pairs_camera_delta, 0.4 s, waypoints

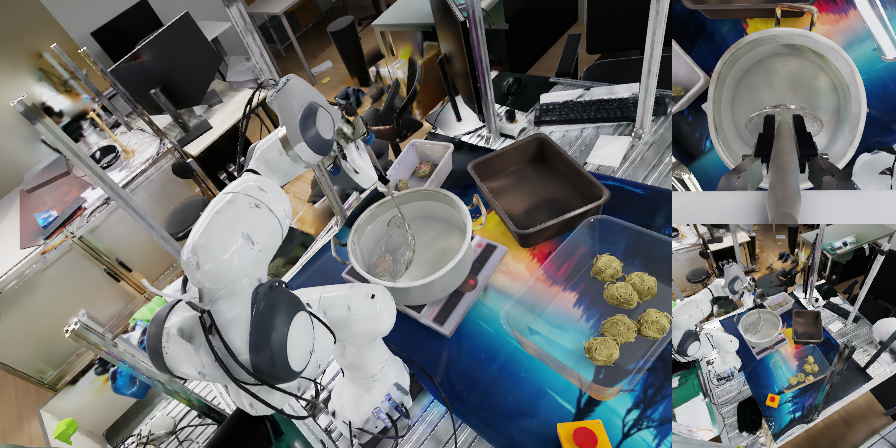R 109 -109 974, 67 46 58, 17 66 -73, 12. Camera 1006, -38 -65 -66

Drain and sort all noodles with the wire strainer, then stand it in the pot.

position x=-22 y=+11 z=+2 rotation rx=-0.5 ry=-0.5 rz=+0.4 grip=-12
